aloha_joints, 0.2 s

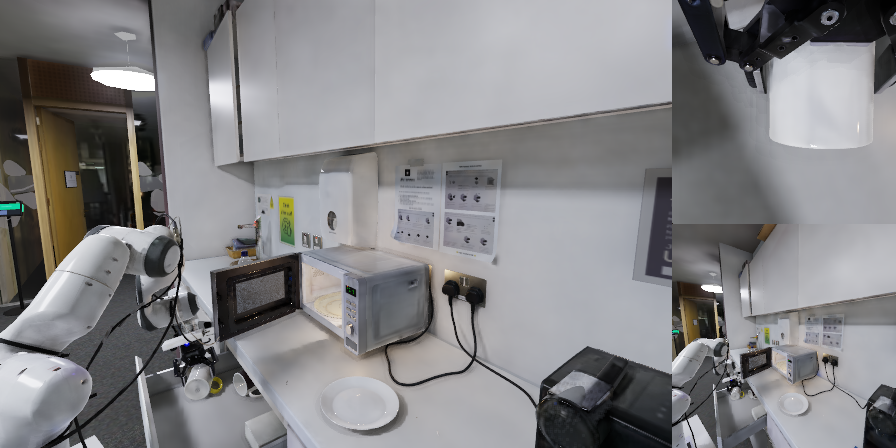R joints 23 43 18 -103 -35 119 15, 467 294 -162, -6 -45 -89, 74 -62 26, 88. Camera -57 -754 548, 77 62 -14, 63 -78 -1
[0.401, 0.743, 0.309, -1.795, -0.606, 2.078, 0.260, 1.00]

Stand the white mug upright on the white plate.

[0.401, 0.743, 0.309, -1.795, -0.606, 2.076, 0.260, 0.54]
